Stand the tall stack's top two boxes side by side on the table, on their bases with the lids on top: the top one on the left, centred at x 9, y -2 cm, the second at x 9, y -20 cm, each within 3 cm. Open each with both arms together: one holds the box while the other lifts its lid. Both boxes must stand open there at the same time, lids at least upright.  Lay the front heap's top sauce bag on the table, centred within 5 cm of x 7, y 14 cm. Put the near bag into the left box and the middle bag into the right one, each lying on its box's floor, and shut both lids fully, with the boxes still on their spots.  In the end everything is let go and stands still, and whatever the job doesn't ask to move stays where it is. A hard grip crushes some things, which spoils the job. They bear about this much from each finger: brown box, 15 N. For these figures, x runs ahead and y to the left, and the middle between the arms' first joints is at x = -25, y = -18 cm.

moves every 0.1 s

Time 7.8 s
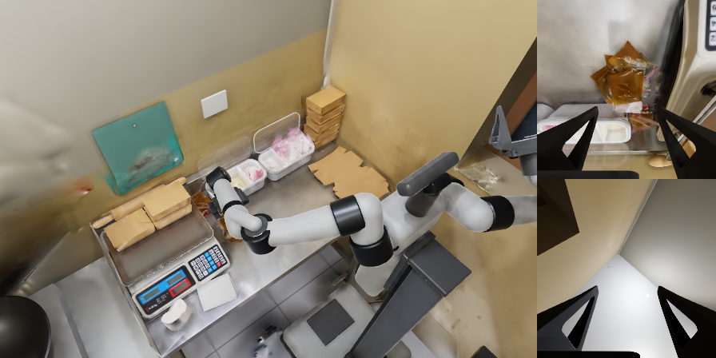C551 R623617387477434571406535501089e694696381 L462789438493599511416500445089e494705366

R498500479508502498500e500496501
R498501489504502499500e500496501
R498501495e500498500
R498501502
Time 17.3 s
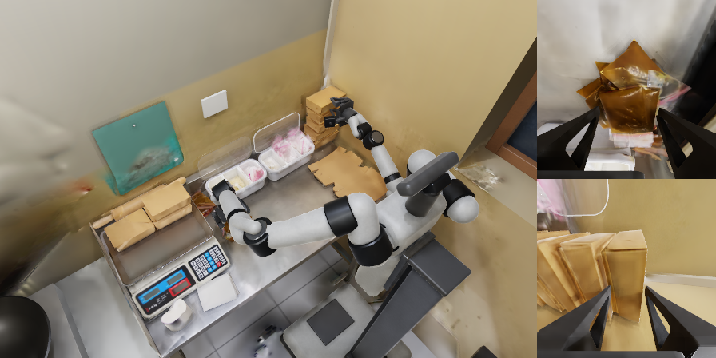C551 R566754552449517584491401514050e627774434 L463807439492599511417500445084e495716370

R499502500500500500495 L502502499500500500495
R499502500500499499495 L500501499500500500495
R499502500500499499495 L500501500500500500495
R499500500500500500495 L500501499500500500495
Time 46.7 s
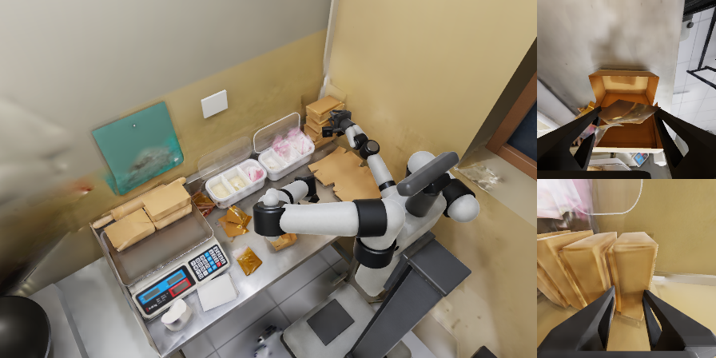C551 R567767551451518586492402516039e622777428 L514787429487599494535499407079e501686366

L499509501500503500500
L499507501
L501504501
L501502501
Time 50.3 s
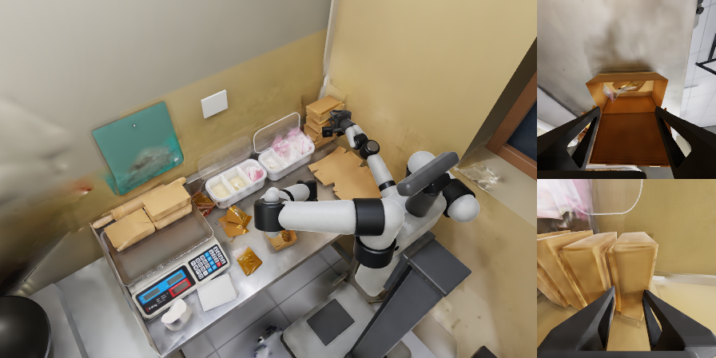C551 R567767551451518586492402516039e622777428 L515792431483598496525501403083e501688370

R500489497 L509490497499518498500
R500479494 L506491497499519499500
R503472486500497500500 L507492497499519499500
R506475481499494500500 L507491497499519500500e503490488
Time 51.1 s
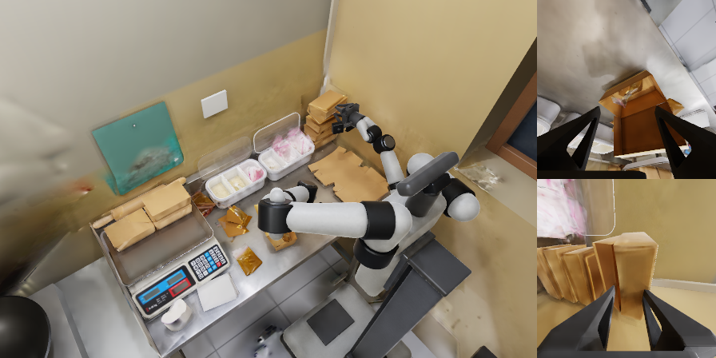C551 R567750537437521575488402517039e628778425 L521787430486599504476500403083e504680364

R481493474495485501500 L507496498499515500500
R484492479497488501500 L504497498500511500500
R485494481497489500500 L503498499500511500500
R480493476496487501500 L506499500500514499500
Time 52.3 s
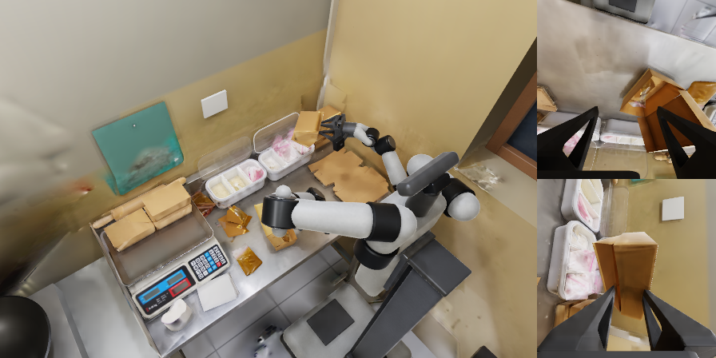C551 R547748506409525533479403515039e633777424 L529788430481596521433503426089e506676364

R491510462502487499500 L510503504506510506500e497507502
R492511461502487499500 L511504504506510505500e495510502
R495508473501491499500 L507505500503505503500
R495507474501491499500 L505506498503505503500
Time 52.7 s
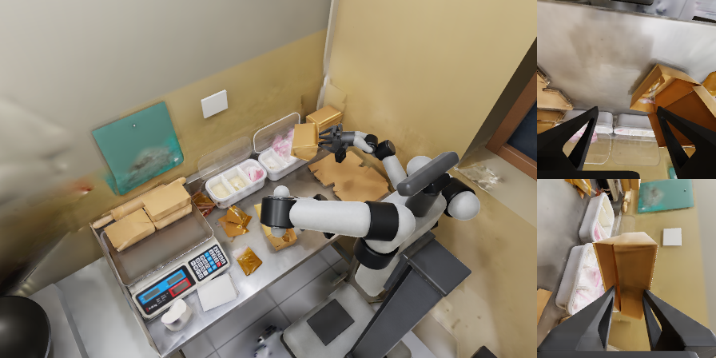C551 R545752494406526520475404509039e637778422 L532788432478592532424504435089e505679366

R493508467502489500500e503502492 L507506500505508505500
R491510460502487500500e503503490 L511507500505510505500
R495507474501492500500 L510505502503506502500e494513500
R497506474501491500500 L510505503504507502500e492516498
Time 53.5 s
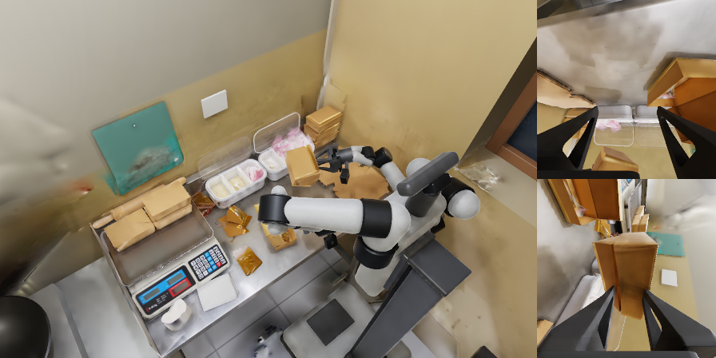C551 R541760470404528492472404493039e642778419 L540792433477582553410502457089e503686371

R512524478500491497500e507500491 L510510501505507505500e491526498
R516526486500493496500 L511515498503500503500
R520529489500494495500 L513518500503495503500
R523532489500493495500 L521521500503494502500e495549513
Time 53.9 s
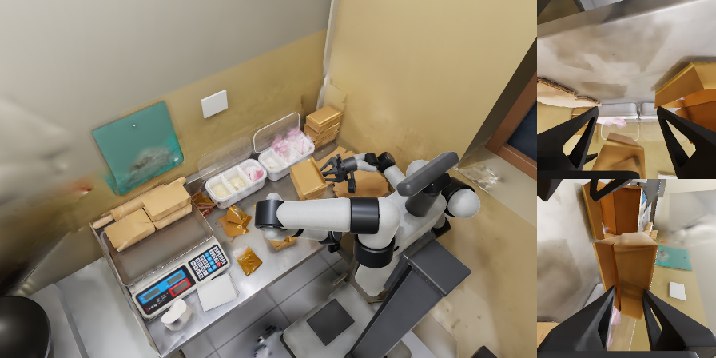C551 R548771464408535483467406489039e646777417 L545797434472576558409499458089e501698374

R515520492499495497500 L517515498502497500500e495539499
R514520494500496497500 L515516499502496500500
R516525491501494497500e506498497 L512519499503494503500
R519531491500494496500 L520520501504494502500e506550506
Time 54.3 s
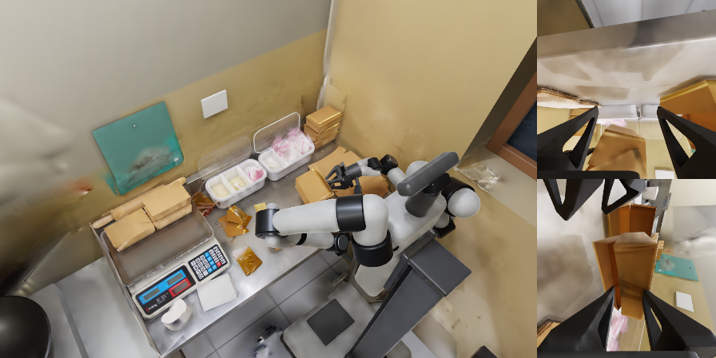C551 R553780461411539476464408485039e649776417 L551803435467572561412500453089e501713377

R512520495500497497500 L518513499502497500500e502537495
R505516497501499497500 L505507497
R502518497501500496500 L495503497
R501519497501500496500 L495501499
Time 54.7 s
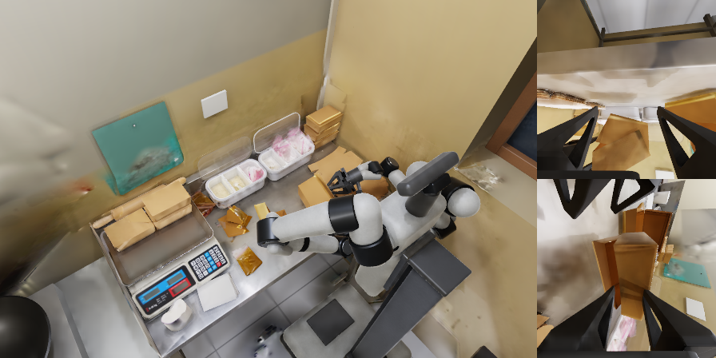C551 R556787460414545476458411482039e650776416 L555806434468572561412502452089e502721376

R500513496e504499500 L495501500e497508486
R498510496500500497500e506497503 L496501500e497510483
R498510497501500495500 L497503495
R497509496502499494500 L502501496
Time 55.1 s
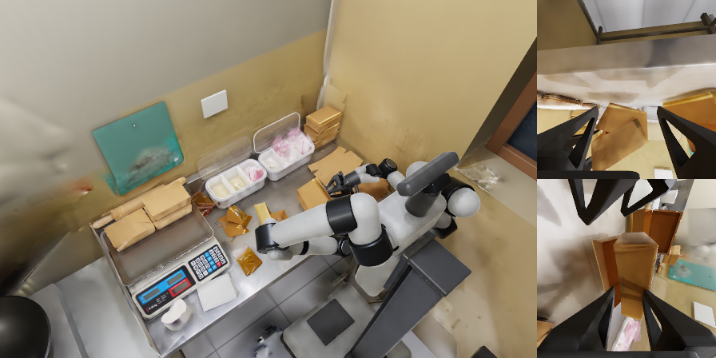C551 R555791459416549476454413481039e650776416 L553806434466572561413500451089e501723373

R497507497502499495500
R499504498501500497500
R497502498502500495500 Le498507488
R495502497504500492500 Le498507488
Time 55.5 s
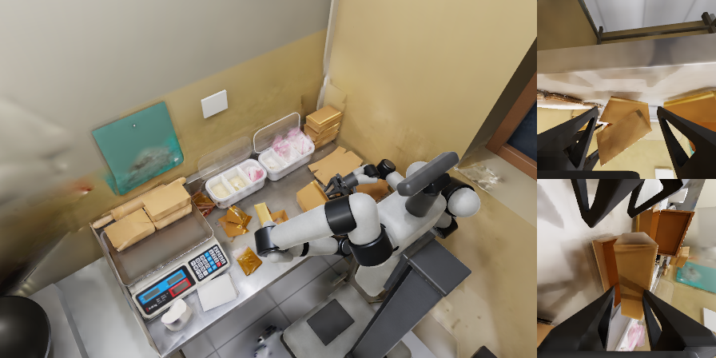C551 R554794458420556478448417480039e651775416 L554806435466572561413500451089e501724371

R494501496504499491500 L498501499
R497501498503500495500
hold
hold
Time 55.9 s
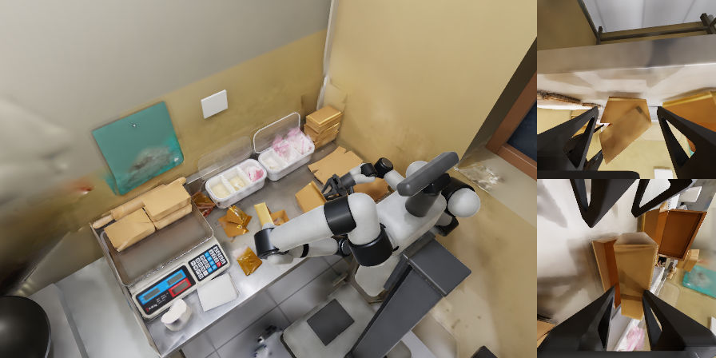C551 R552794458424561479443421477039e651775418 L553806434466572560413500451089e501725370

hold
hold
hold
hold
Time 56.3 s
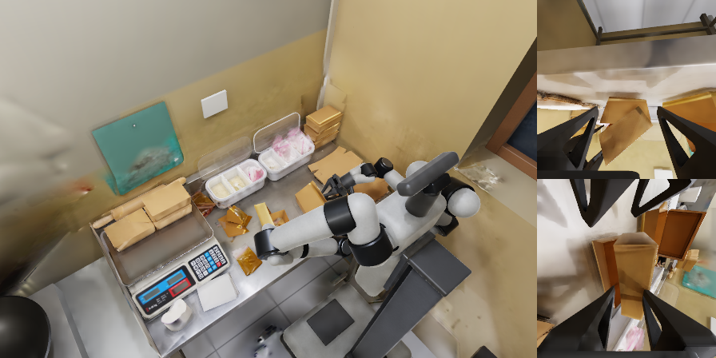C551 R552794458424561479443421476039e652775418 L553806434466572560413500451089e501725370

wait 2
R499499499500500498500 L498502504503501502500
R498499499501500497500 L496503507505502503500
R498498498501499497500 L495505506505503503500
R499499499 L499503505504502501500
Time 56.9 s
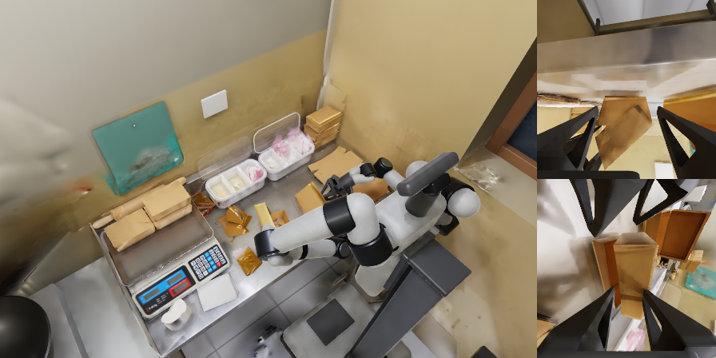C551 R552794457426564480440423476039e652774418 L551807436464567565412499452089e501726370

R498498500501500498500 L501503504504502501500
R498498499501500497500 L501504505504502501500
R498498499501499497500 L500504505505503502500
R498498500501500497500e495502500 L500503506505503502500
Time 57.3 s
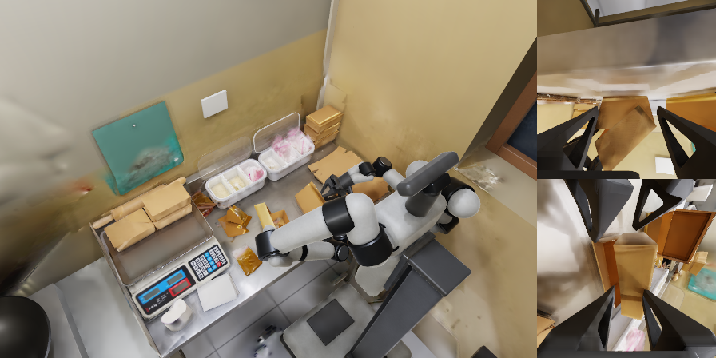C551 R552794457428567481437426474039e652774420 L550808438464562570411499455089e501727370

R498498500e494503497 L501503503503502501500
R499499499500500500514 L501502502
R499499498500499501507 L503501501
L503500501
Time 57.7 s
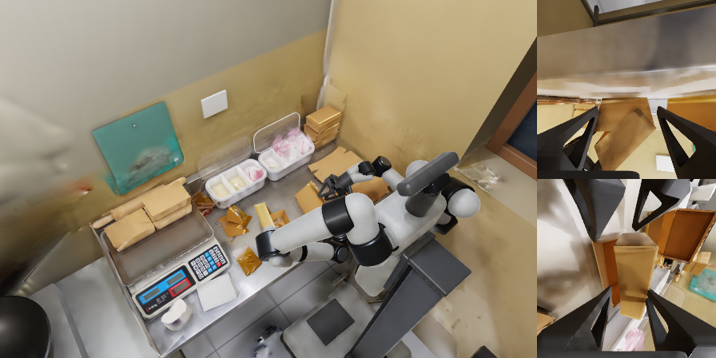C551 R551793458429568482437427474048e651775419 L550808439463560571411498455089e502728370

L503500501
L503500501
hold
hold
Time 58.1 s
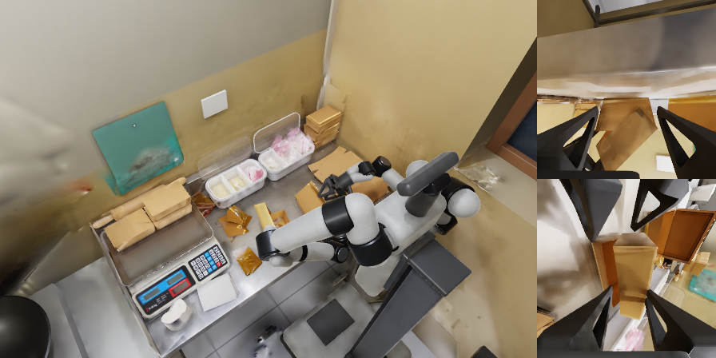C551 R551793457429568482437427473047e651775419 L550808439464560571410499456089e502728371

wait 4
L499502503501500500500
L498505506502500501500
L498505506
L499503507502500500500
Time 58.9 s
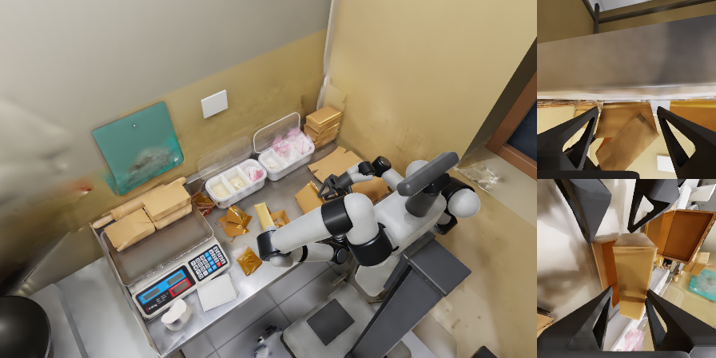C551 R551793457429568482437427473047e651775419 L550810440464559572410499456089e503730371

L498503508503500500500
L497504508503499501500e504503510
L499503506e503501511
L500500503
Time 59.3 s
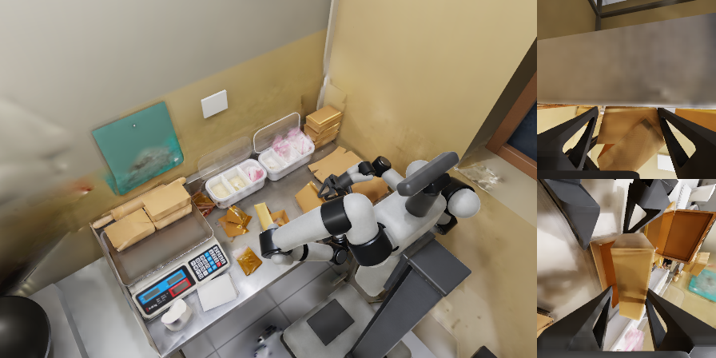C551 R551793457429568482437427473047e651775419 L551812443465556575410501457089e504731374

L495499501
L494500500499498501495
L495501499499498501495
L495500499499499501492
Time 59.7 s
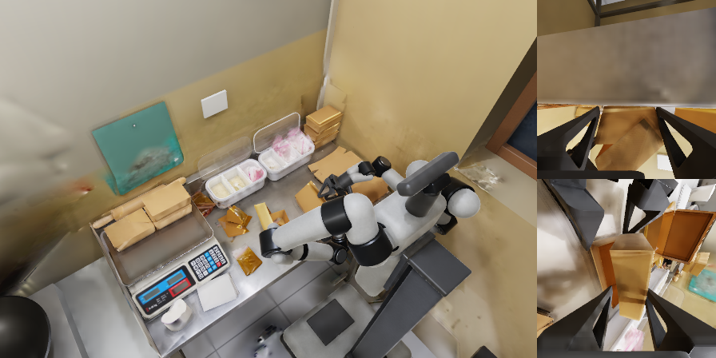C551 R551793457429568482437427473047e651775419 L551811443465556575410501457083e504731374

L497500500500499501495
L498500500
hold
hold
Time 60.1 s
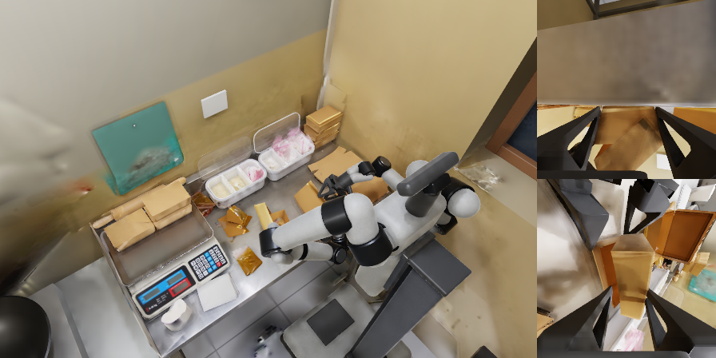C551 R551793457429568482437427473047e651775419 L550811443464556574410500456082e504731374

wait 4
R495502498
R490504496
R489494497
R490482500
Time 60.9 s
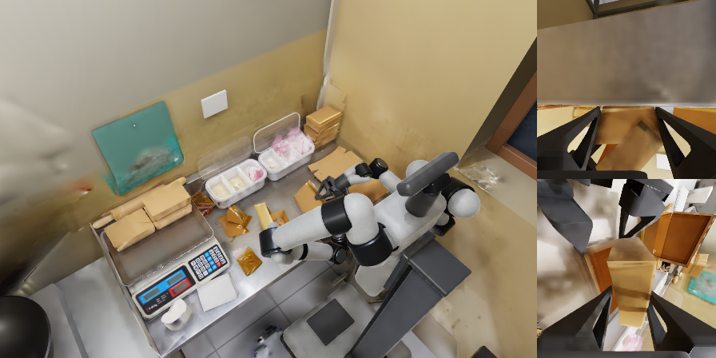C551 R548792455429567480437426474047e648776419 L550811443463556574410500456082e504731374

R485472498
R480470493
R478477492e483503506
R479483494e482504503
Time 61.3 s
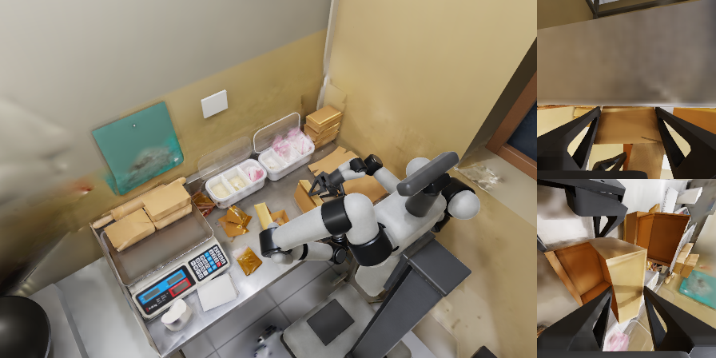C551 R540782451429567480438426474046e645776422 L550811443463556574410500456082e504731374

R481487496
R489492500
R490495500
R490498499
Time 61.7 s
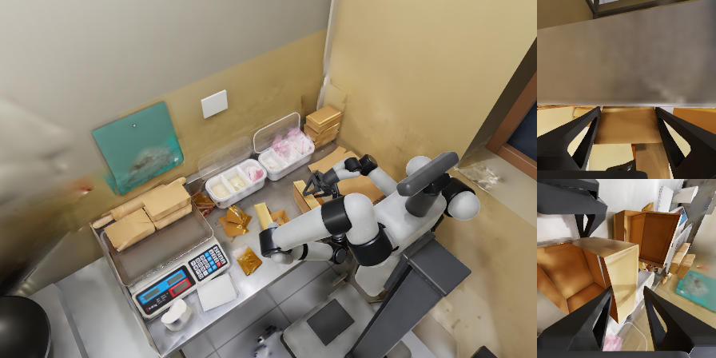C551 R534779449429567480438426474046e640776423 L550811443463556574410500456082e504731374

R490498499
R493499501
R493499501
R494500501e499498506
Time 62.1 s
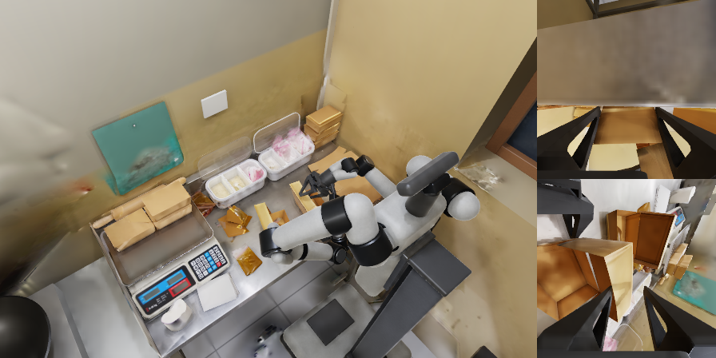C551 R531778448428567480438426473046e638777423 L550811443463556574410500456082e504731374

R494501501e500497507
R494501501
R497502502
R499502503
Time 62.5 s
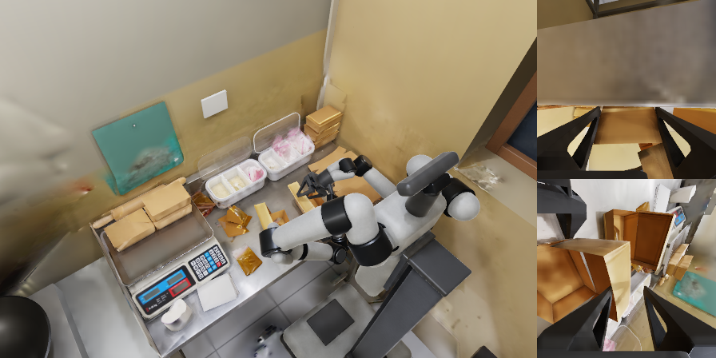C551 R529778447429567481438426473046e637776424 L550811443463556574410500456082e504731374

R500502503
R500502504
R500502504
R500502504
R500501503
hold
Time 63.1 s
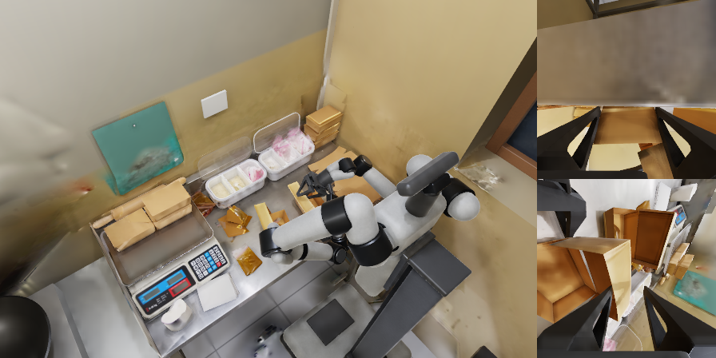C551 R529778448429568481437427474046e638776425 L550811443463556574410500456082e504731374

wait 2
R511492504
R522483507
R521480516499503505500 L500500500500500500508
R514482521497506509500 L500500500500500500508
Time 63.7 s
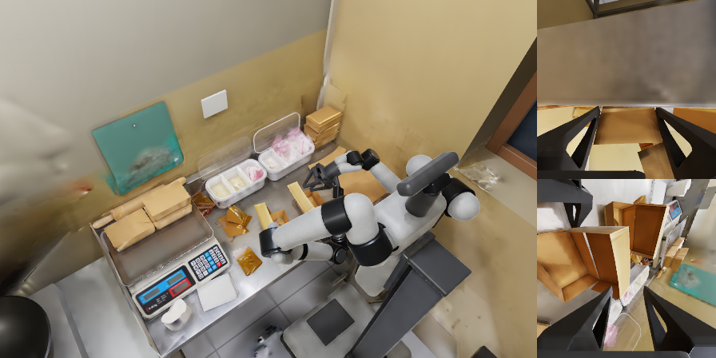C551 R535771454425564484440424477046e641775426 L550811443463556574410500456086e504731374

R509484526495508513500 L505492489495499498506
R505484527494509515500 L511484478491497495500
R502490516496505510500 L509487482493498496500
R503491515496505510500 L499484487493496497500
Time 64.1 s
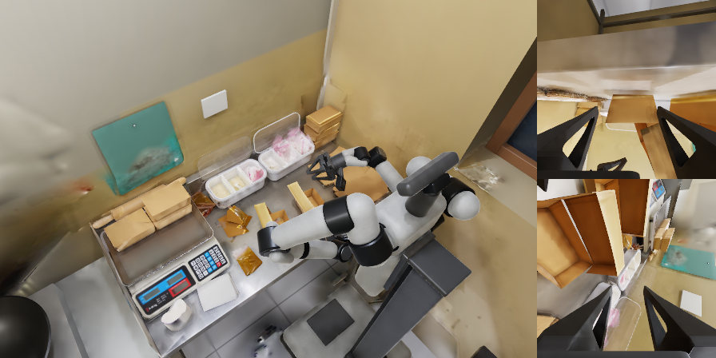C551 R537766464414550489451414486046e641777423 L554806437465564569412502453089e502727373

R504486523495507513500 L497475485490492496500
R504491519496506510500 L500476490493494496500
R503492515497505509500e487506490 L496477494493494496500
R504490519496506511500e484506489 L492472494491491496500e493482484
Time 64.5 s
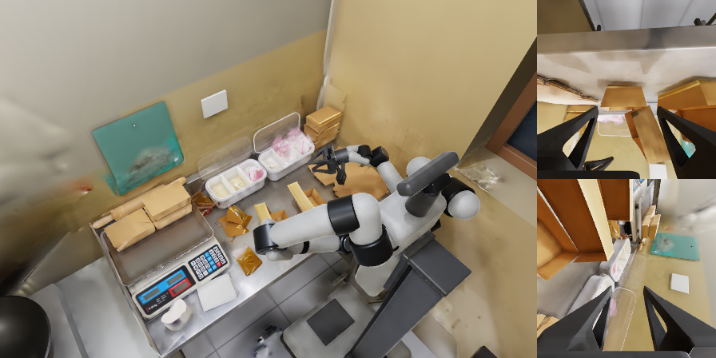C551 R539761473407537496464407495046e638778420 L554797433463573557416501445089e500719370

R505492522496507511500 L495465497493491495500e494481485
R507491524498508507508 L492472495492491495500
R510490529499512503508 L489474493491491495500
R510491532499513502506 L488471497493491495500
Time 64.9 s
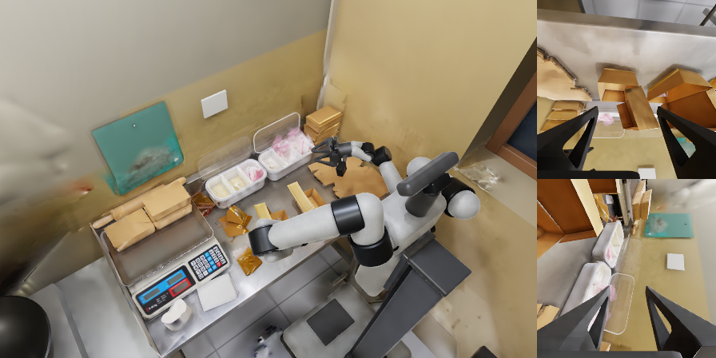C551 R542759484405529508471404502053e633780418 L551785433463582544424501435089e498712366

R510490531499512502511 L489478496494490495500e499474496
R512490532499513502510 L488486496495488495500e500476500
R512491532500513502505e482502497 L490486500497489495500
R512490532500513503510e480501498 L491486500497489494500
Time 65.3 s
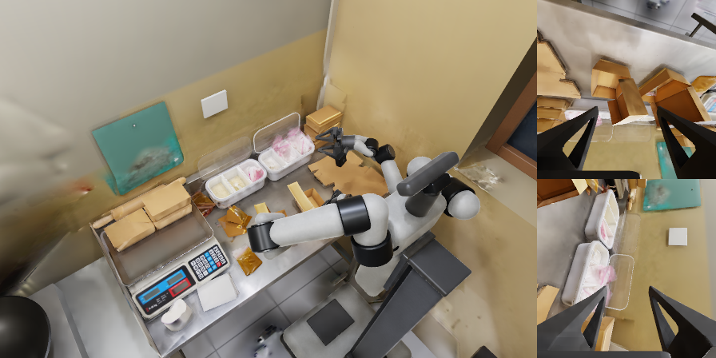C551 R547756497407527524475404509064e628780417 L547779432464587533435502424089e497704364

R512490533500513503510 L488487498496488494500e501481495
R512492533499513502506 L488489496496488494500e502478496
R512493533499513502510 L487487501498489495500
R513491534499513502510 L486488502498488494500
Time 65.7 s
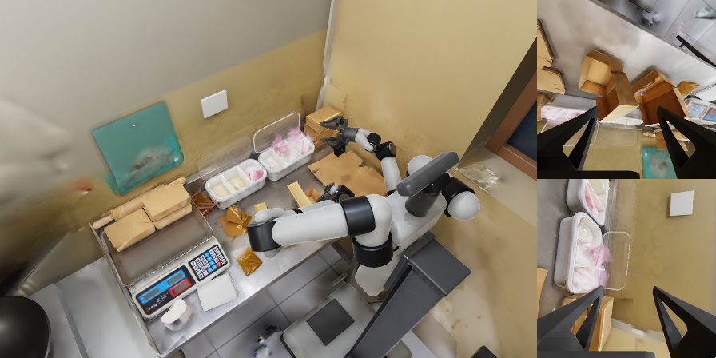C551 R552753510412525541479403514077e623780418 L542775432466591522448501414089e497698362

R513492533499513502506 L487491499497488494500
R513491533500513502510 L487494496496488493500e502481492
R513492534500513502510 L486495494495488493500e503478492
R513492533499513502506 L481491501499489495500
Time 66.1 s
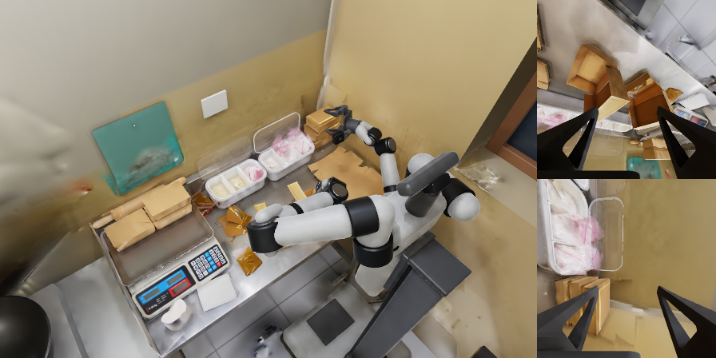C551 R557750524421524557484403518089e618779421 L538772430472595511463499407089e498693359

R507494518499507502500 L476493500500486494500
R502497505 L474497496499483493500e503487484
L470501494499481492500e504486484
Re494500498 L467499497501481493500
